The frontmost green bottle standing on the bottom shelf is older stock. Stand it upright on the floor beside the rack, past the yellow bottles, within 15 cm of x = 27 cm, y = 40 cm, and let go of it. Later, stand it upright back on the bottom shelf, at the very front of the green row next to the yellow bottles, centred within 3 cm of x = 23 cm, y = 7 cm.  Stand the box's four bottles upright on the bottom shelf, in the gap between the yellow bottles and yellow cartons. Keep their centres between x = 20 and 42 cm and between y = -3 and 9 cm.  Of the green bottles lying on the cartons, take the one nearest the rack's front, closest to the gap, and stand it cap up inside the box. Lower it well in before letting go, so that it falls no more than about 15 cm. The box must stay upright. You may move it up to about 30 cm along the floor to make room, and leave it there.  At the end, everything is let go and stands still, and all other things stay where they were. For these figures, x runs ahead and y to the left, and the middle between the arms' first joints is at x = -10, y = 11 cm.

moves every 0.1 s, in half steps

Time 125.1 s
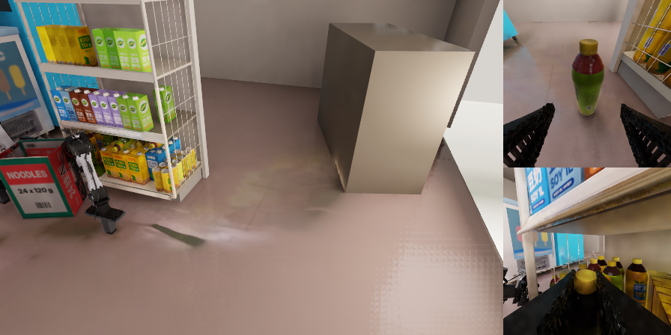C532 R241702654469470590594506534030 L153755700546539580586502450094

R504564574488506481500
R504528566496504487500
R500514563499502490500
R496510575497500490500
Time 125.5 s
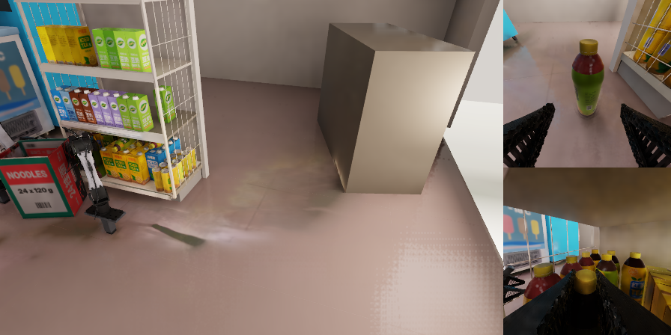C532 R243706665473473592596504529030 L153755700546539580586502450094

R494508575497498490500
R490508555495496491500
R483504547495492491500
R479500540493490492500
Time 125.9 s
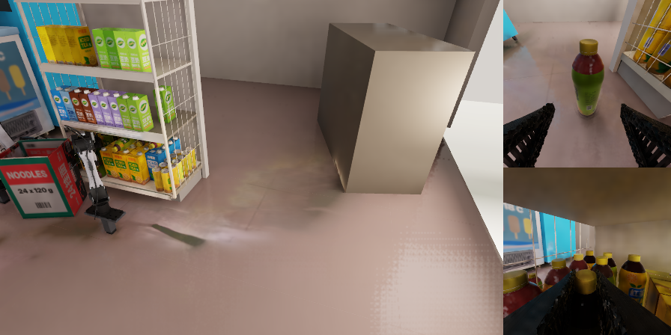C532 R245706674474473593596502527030 L153755700546539580586502450094

R477498541493490492500
R480496537496492493500
R484504528494494495500
R483512518494494495500
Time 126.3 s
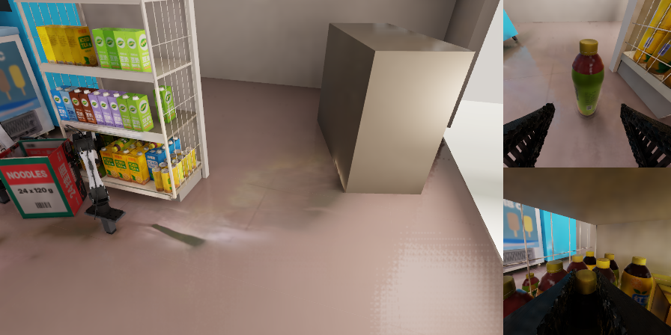C532 R245706678473475593596501528030 L153755700546539580586502450094

R483518512493494496500
R482520510494494495500
R482526510494494495500
R482526510494494495500
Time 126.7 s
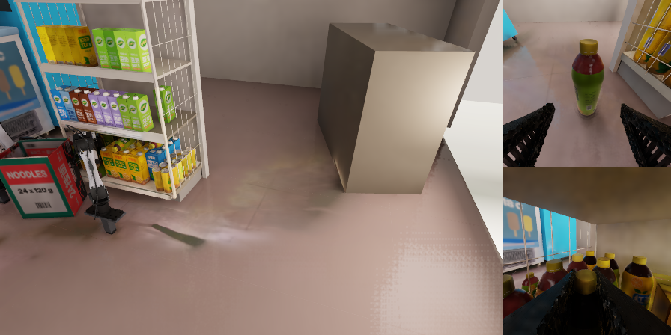C532 R245706678473474593596501528030 L153755700546539580586502450094

R484526509494494495500
R484526509493494496500
R484526509493494496500
R484526509492494494500
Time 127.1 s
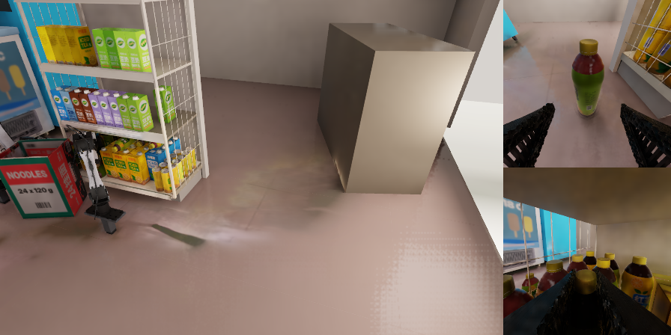C532 R245706678473474593596501528030 L153755700546539580586502450094

R484526509492494494500
R486526509492494494500
R487526506493496496500
R491526505491496497500
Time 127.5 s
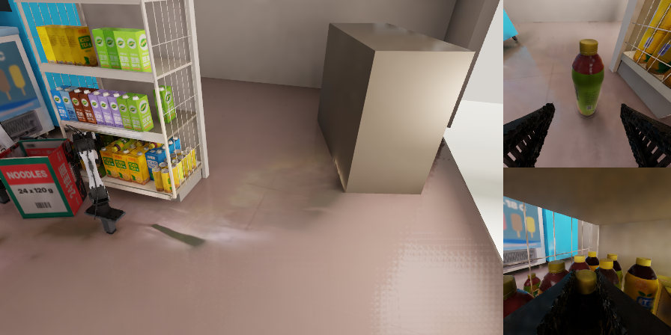C532 R243706678471473592595501530030 L153755700546539580586502450094

R493524504491498497500
R495524504491498497500
R495524504491500497500
R497524503491500497500
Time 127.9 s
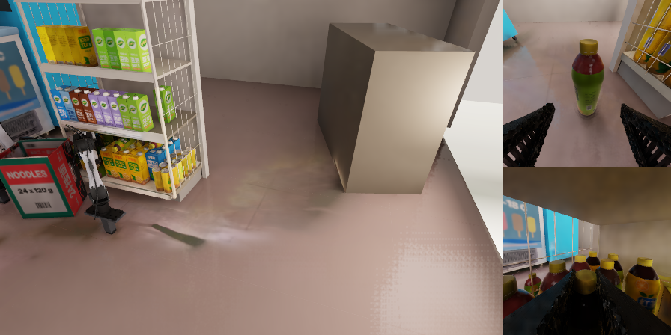C532 R243706679470474592595500531030 L153755700546539580586502450094

R497524505491500497500
R501524504493500496500
R499524504493500496500
R499524502493500496500
R499522502493500496500
R499522502493500496500
R499522502493500496500
R499522502493500496500
R499522502493500496500
R499522502493500496500
R499520502493500496500
R501520502493500496500
R501520502493500496500
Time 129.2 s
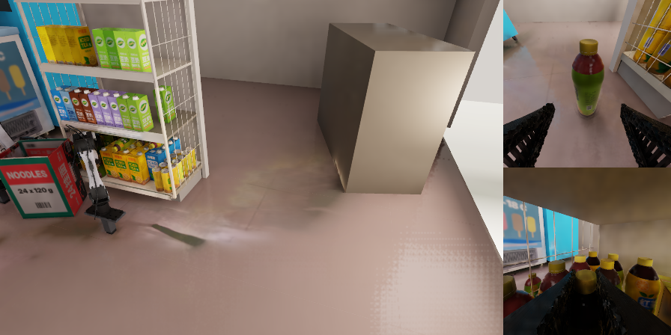C532 R243706679470474592595501531030 L153755700546539580586502450094

R499512502493500498520
R498502501495500497520
R500492500497500497513
R505472496
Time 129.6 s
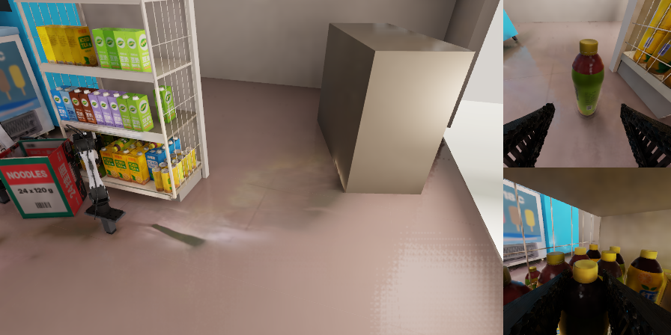C532 R243710680470480593595501531049 L153755700546539580586502450094

R508468472506504500500
R511468448504506501500
R512470425504510499500
R508466410504512501500
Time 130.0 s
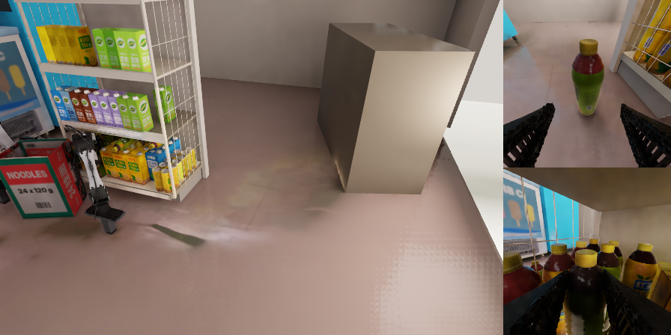C532 R243714674469486594595500531049 L153755700546539580586502450094

R506458404507516502500
R507450401509520503500
R518446402510526505500
R525446404507530504500
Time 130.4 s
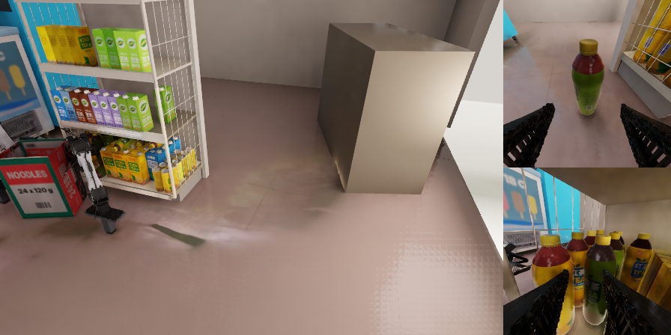C532 R239717659471493595596499529049 L153755700546539580586502450094

R530448413506530505500
R534458419495530504500
R537470422484532501500
R539482438473528502500
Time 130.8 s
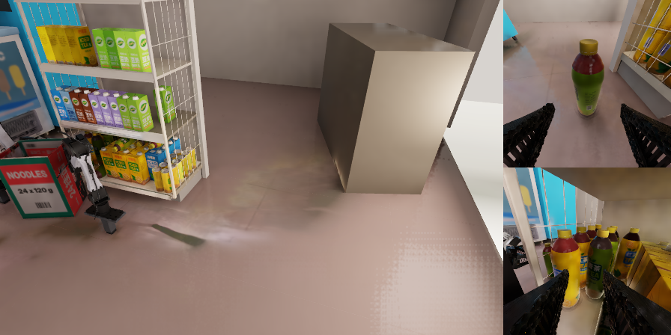C532 R238716646477502597597499523049 L153755700546539580586502450094

R541490456469526501500
R545506476464522499500
R538508486462520499500
R529498493463516501500
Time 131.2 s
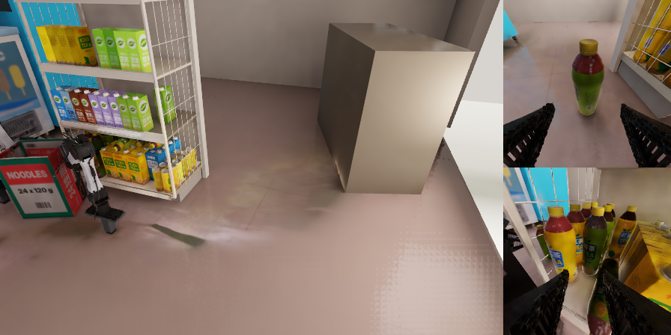C532 R242722642484526595599499517049 L153755700546539580586502450094

R529490497463514503500
R530492497461510502500
R531496499459508502500
R530500497459508502500
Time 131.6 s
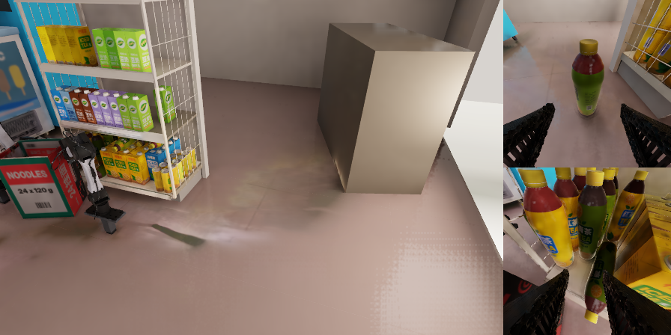C532 R245727642489550586599500513049 L153755700546539580586502450094

R525500494459506504500
R522508489457506503500
R521518487456506501500
R519530481456508499500
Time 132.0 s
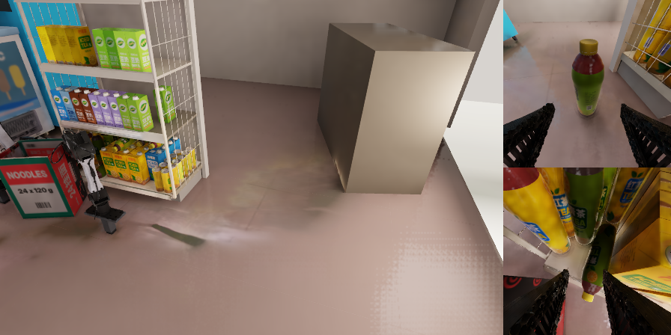C532 R248730640491570571600504509049 L153755700546539580586502450094

R520538477456510499500
R519536473456510499500
R515532474456512501500
R511528474459514502500
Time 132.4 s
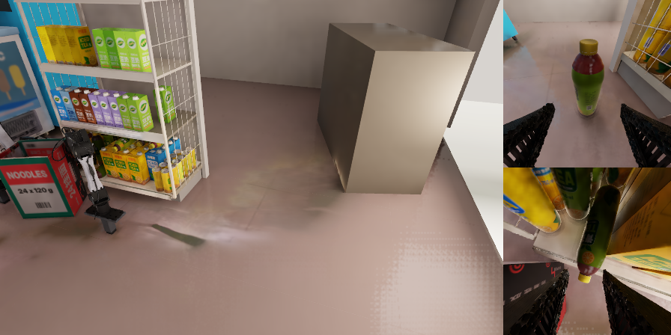C532 R251739635496587549600504502049 L153755700546539580586502450094

R508528472459516502500
R505516482473512502500
R500512487476512503500
R499508490478512505500
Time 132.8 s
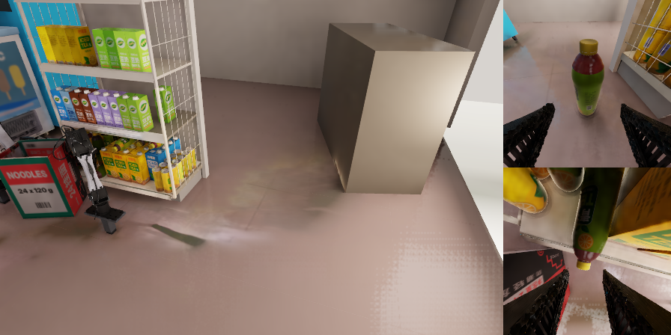C532 R252744630498595531600504494049 L153755700546539580586502450094

R495504497482510503500
R495504497482510503500
R494502500482510503500
R492500502484510503500
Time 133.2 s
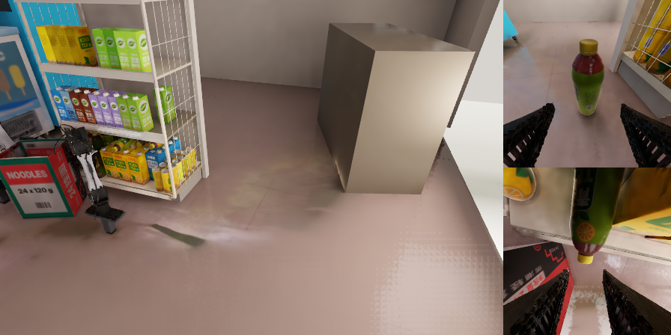C532 R251747628497598518599505488049 L153755700546539580586502450094

R493500504489508504500
R492500502488508502500
R490500503486508502500
R490498507487508504500
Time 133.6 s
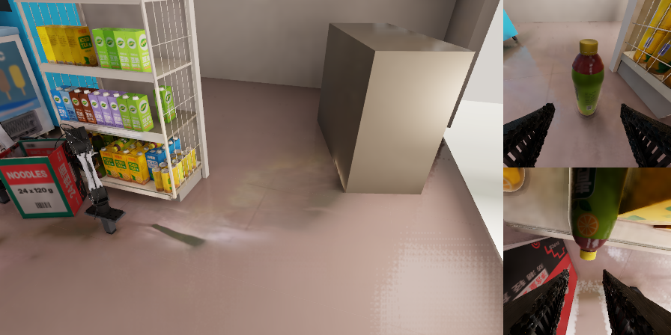C532 R249748626497600508598505482049 L153755700546539580586502450094

R494496508492506502500
R499494509
R501492510
R500492515
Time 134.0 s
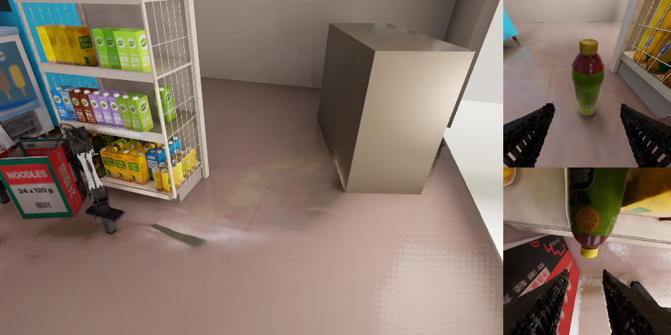C532 R249749625496600503598505479049 L153755700546539580586502450094

R501492516506498500500
R501492516506498500500
R501492516506498500500
R502496514506498498500
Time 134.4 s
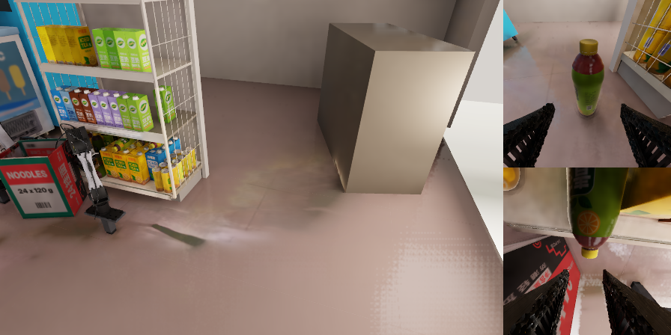C532 R249748626495600504597506478049 L153755700546539580586502450094

R501498510
R502500508
R502500508
R502500506
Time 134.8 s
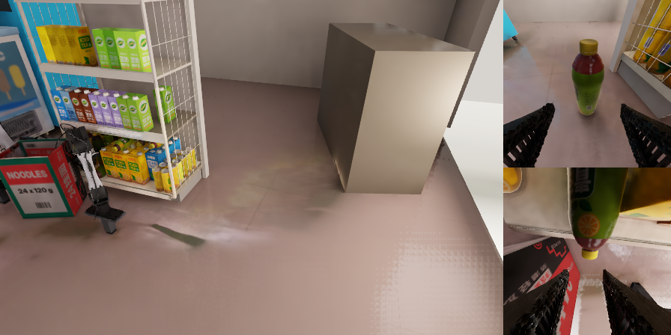C532 R249748627496600504598505479049 L153755700546539580586502450094

R499500504
hold
hold
hold
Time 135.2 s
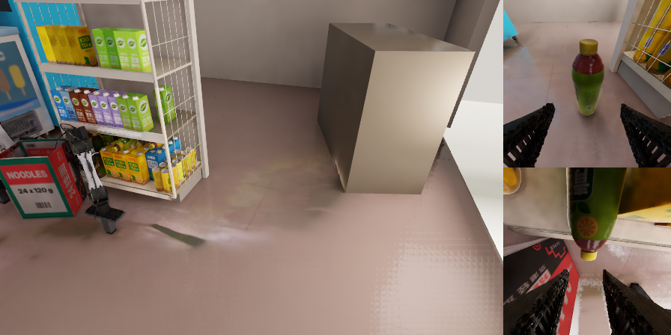C532 R249748627497600505598504479049 L153755700546539580586502450094

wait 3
R501522504499502502500
R506538506
R507552504496504501500
R511558496494504500500
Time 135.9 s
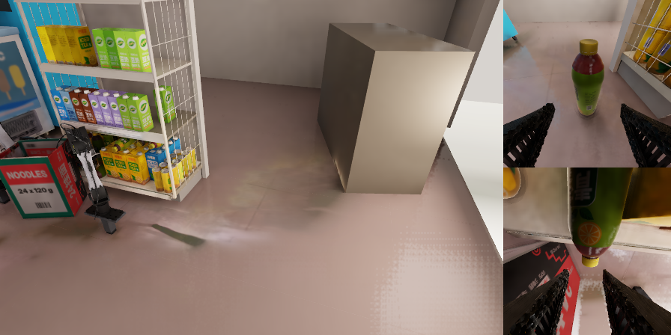C532 R249751629496600506598505479049 L153755700546539580586502450094

R510544493494504500500
R508536491494502502500
R506532492
R507536489494502502500
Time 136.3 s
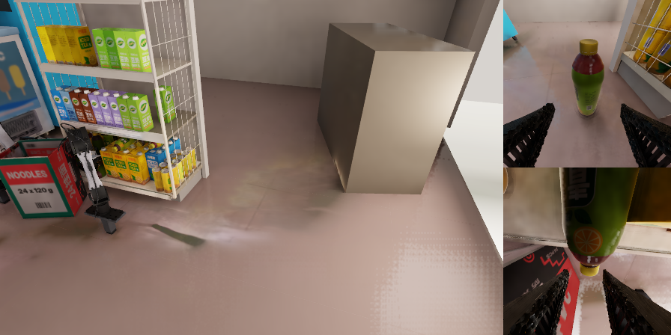C532 R250755630496600506597505478049 L153755700546539580586502450094

R507538488494502502500
R507536488494502502500
R507534488494502502500
R507532488494502502500
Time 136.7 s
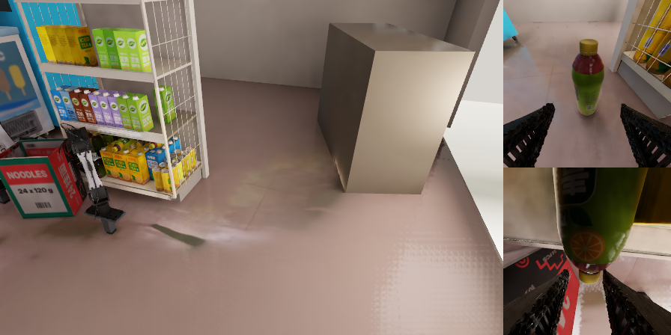C532 R250758630496600506597505478049 L153755700546539580586502450094

R506528486492502502500
R506522486492502502500
R506518486492502502500
R507518483492502502500
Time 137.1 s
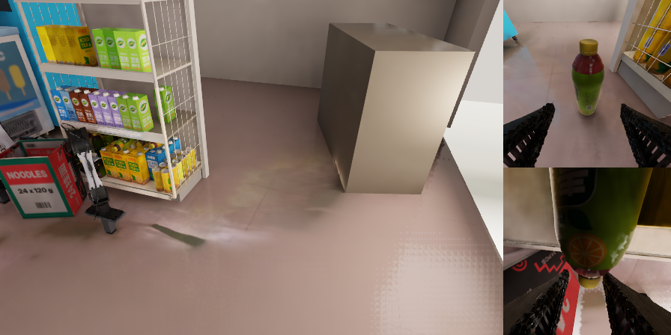C532 R250759631496600507597505477049 L153755700546539580586502450094

R507518481492502500500
R507518481492500500500
R504512484492500502500
R501508489
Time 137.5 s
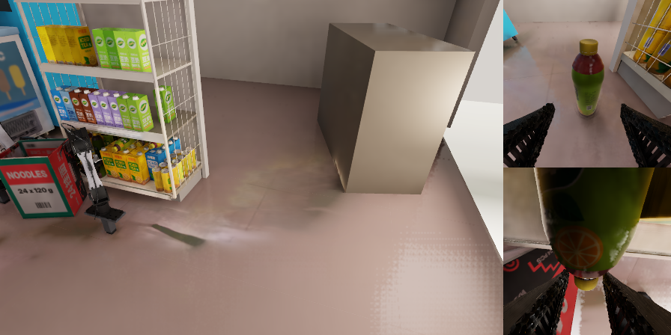C532 R251761629496600504597505477049 L153755700546539580586502450094

R500504494
hold
hold
hold
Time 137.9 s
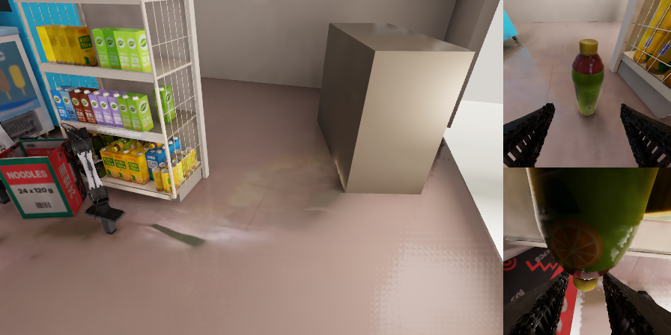C532 R251762628495600503597505477049 L153755700546539580586502450094

hold
R501498502502500499495
R501498502502500499495
R501498502502500499490
R500498500502500499490
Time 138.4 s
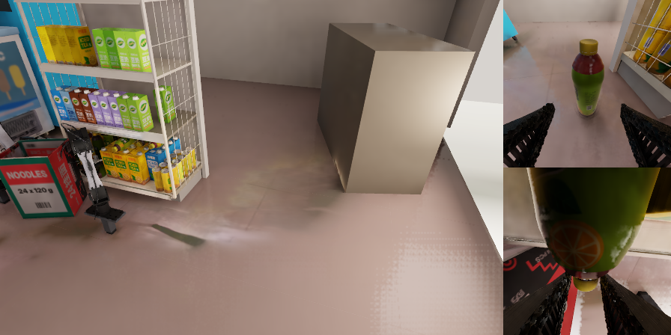C532 R251762628495600503597505477040 L153755700546539580586502450094

R501498502502500499490
R500496500502500499490
R501496502502500499490
R501496502502500499490
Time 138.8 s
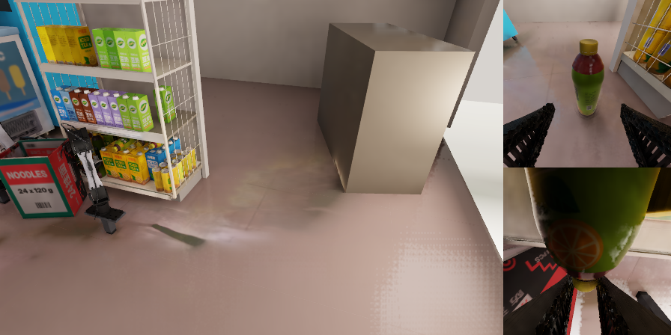C532 R251762628495600503597505477030 L153755700546539580586502450094

R501496502502500499495
R501496502502500499495
R497472503504504501495
R495448504508506500505
R494416508518508499500
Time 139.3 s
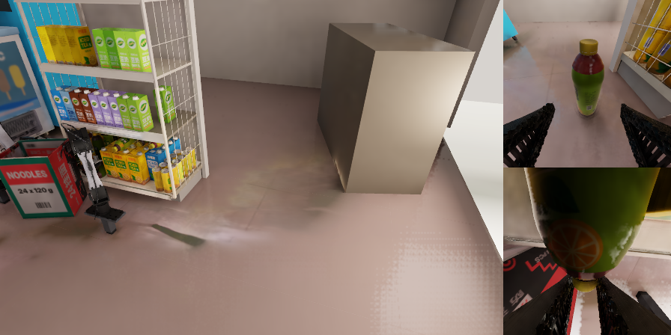C532 R251762628495600503597505477030 L153755700546539580586502450094

R496384514527508498500
R498364520535506498500
R501354529544504495500
R506358540548504494500
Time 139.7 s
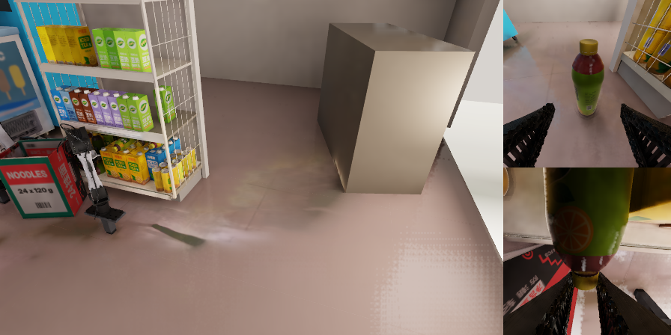C532 R251751628498599512597505476030 L153755700546539580586502450094

R510364545550502491500
R508376548550504493500
R506384548552504492500
R506392546555504494500
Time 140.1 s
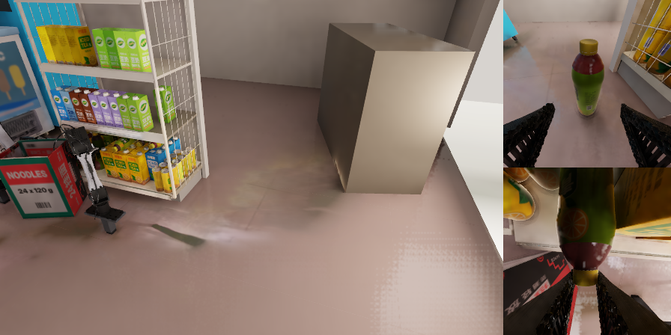C532 R252742631503597525597503478030 L153755700546539580586502450094

R505396549557506495500
R505400551560506496500
R503406551560506496500
R503410551561506496500
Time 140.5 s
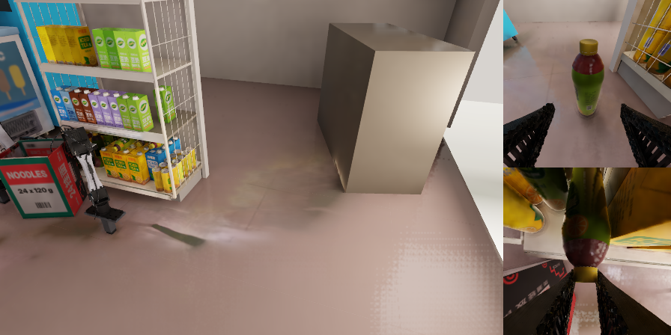C532 R253737634507592539598501479030 L153755700546539580586502450094

R504410553564506497500
R504408555566506498500
R504404560568506498500
R503398564571506499500
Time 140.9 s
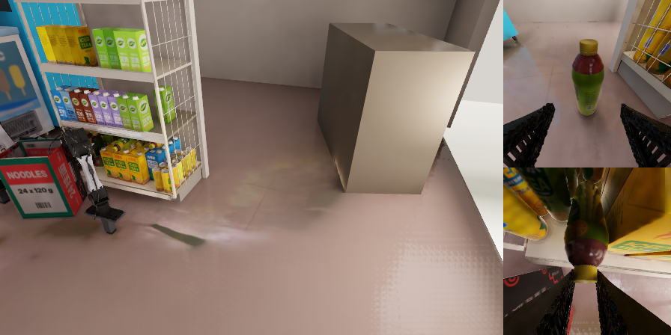C532 R253736635509585552598501481030 L153755700546539580586502450094

R504396566573508499500
R504394568575508500500
R502388568576508502500
R502384568576508502500
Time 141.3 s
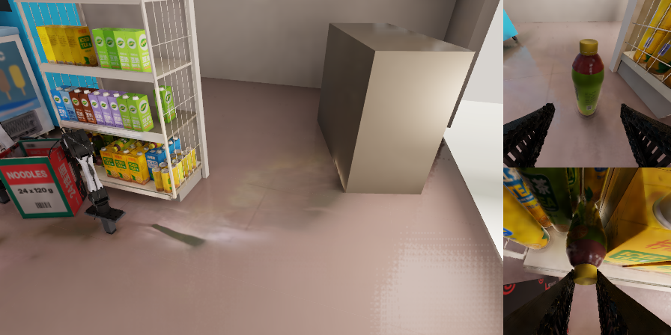C532 R254735637511575565599498485030 L153755700546539580586502450094

R502380566576510504500
R503378564578510503500
R502378560579512505500
R501376558577512506500
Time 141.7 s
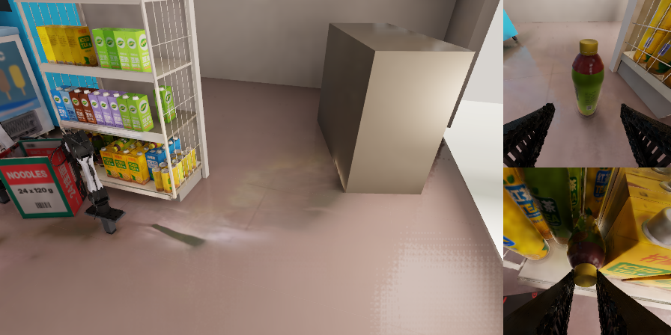C532 R255734641513562577599495487030 L153755700546539580586502450094

R501372558578514507500
R501374552572514509500
R501378546566514509500
R500382540557516514500
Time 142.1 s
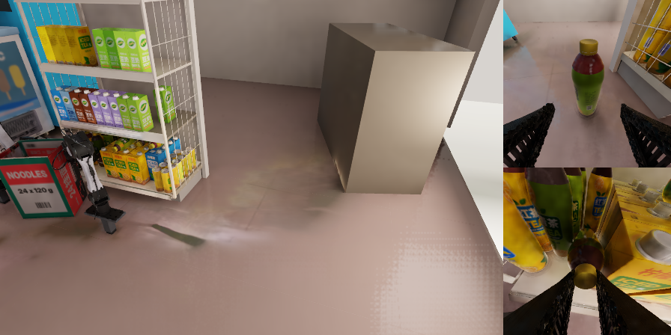C532 R256731645514549586599492488030 L153755700546539580586502450094

R499388532549516516500
R500396527543516518500
R501404523539514517500
R500408521537514518500
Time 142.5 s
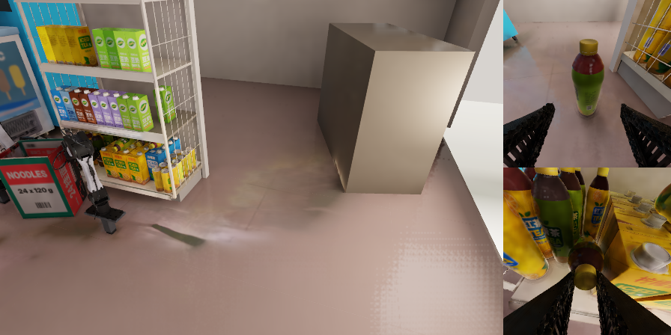C532 R255728646515544589599493487030 L153755700546539580586502450094

R501412518534514517500
R501418516531512518500
R500426515528510516500
R498436513523508514500
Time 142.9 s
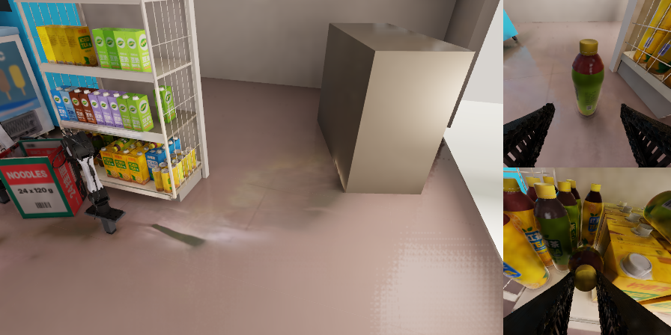C532 R256723647517537591598496483030 L153755700546539580586502450094

R495452512518506511500
R494468508511502509500
R494480506506500506500
R493488504502498506500
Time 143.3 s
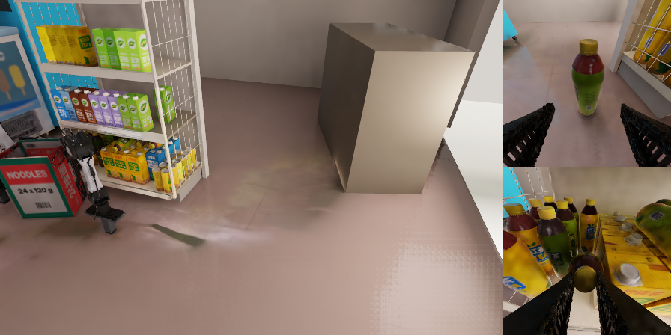C532 R256718648519531593598501480030 L153755700546539580586502450094

R492496502
R492504502
R494510500
R494512500
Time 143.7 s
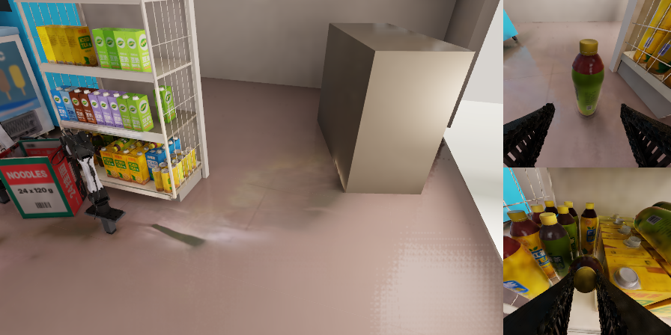C532 R256717649519530593598502479030 L153755700546539580586502450094

R494512500
R495510504500496500500
R494506506506496498500
R495504510511498496500
R496504514515500495500
R500510515517502493500
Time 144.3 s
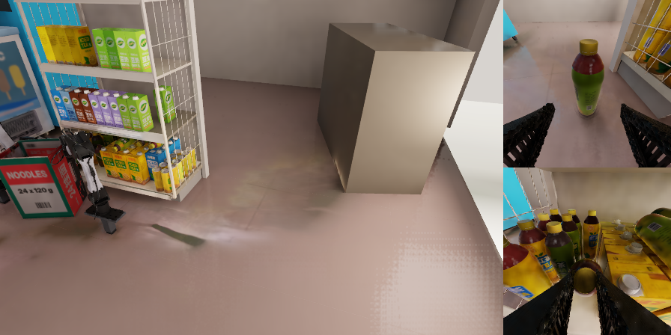C532 R255713650517525595598504481030 L153755700546539580586502450094

R505516515516506491500
R507524517515508489500
R509528516515508489500
R509530516513506488500
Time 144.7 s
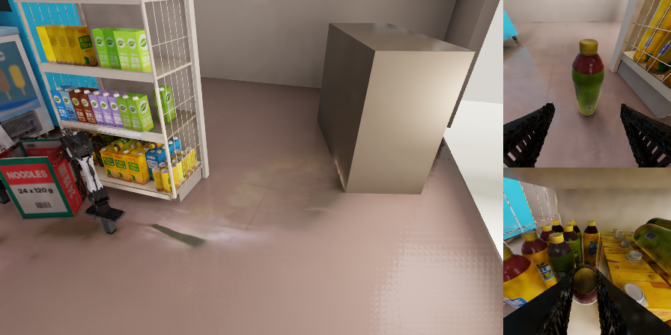C532 R255710652520515597598504480030 L153755700546539580586502450094

R509530516513506488500
R505530517511506488500
R505530517511506488500
R508530519511506488500
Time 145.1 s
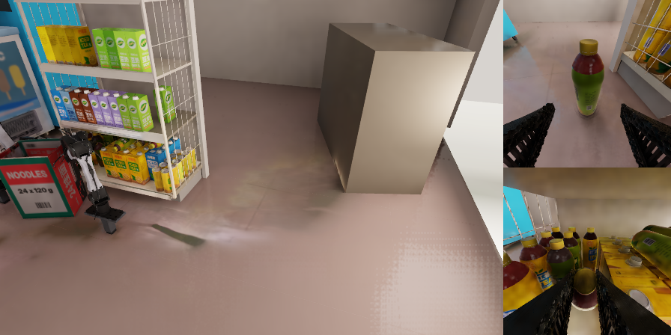C532 R254709654523506597597503477030 L153755700546539580586502450094

R508528520511504488500
R509528522513504488500
R508528525512504486500
R507528529512504486500
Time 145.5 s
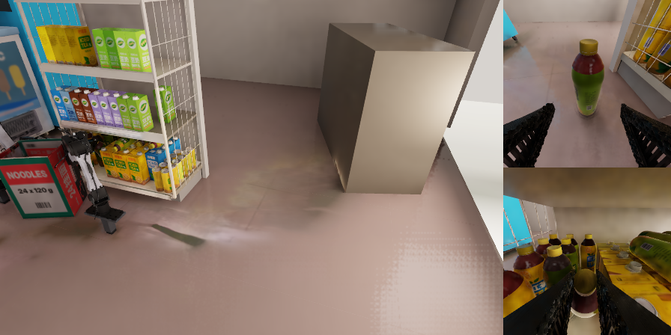C532 R255708656527497596596504473030 L153755700546539580586502450094

R506526532510504484500
R503524543509504483500
R501522552509504481500
R503522564508506479500
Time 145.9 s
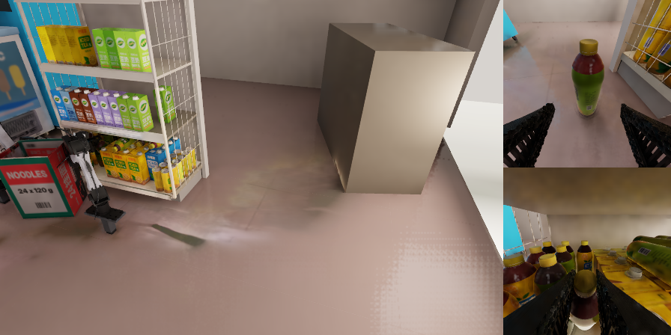C532 R257707661534489593594505466030 L153755700546539580586502450094

R505524572506506477500
R506526575499502477500
R507530577494498479500
R506532575488490483500
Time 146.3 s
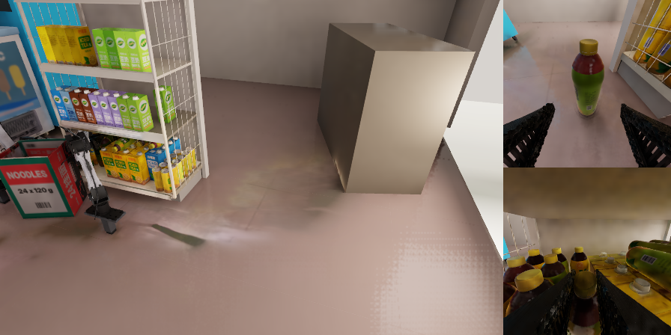C532 R261705670543484589590505457030 L153755700546539580586502450094

R503532579485482484500
R496534576481470487500
R490536576482462489500
R490538570480458489500
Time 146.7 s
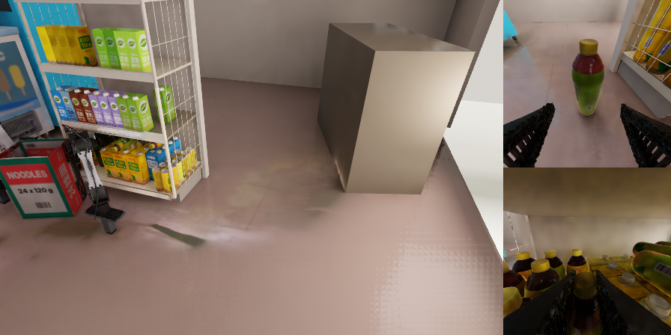C532 R266705678541486590591504459030 L153755700546539580586502450094

R487538560478456490500
R483540545481460491500
R481540539481462491500
R481540535481464491500
